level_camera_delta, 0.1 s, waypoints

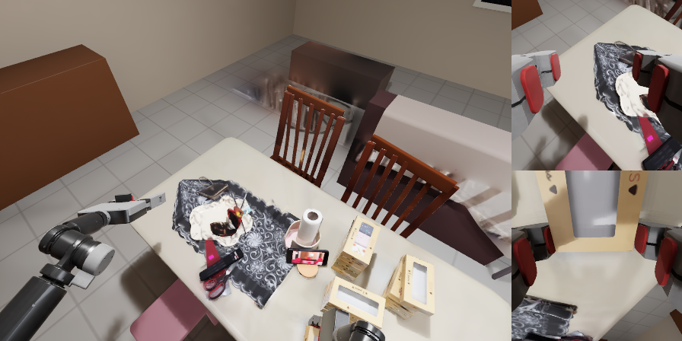R 194 1031 111, -13 99 6, -35 1 -94, 100. L -407 755 529, 0 69 73, 100 -3 3, 105. Base. Camera 1048, 0 75 66, 100 0 0

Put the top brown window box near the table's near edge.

R500501501500500499506 L500500500500500500501 B500500499
